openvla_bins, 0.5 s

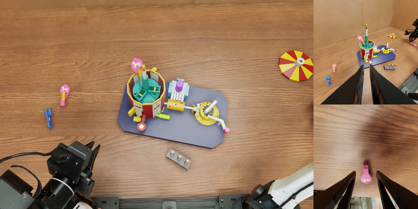R 551 68 866, 3 49 87, 99 -12 3, 46. L -144 100 607, 43 -62 65, 88 46 -14, 14. Camera 886, 0 -33 -94

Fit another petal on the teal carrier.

130 135 140 133 130 126 130 128 128 128 128 128 128 39
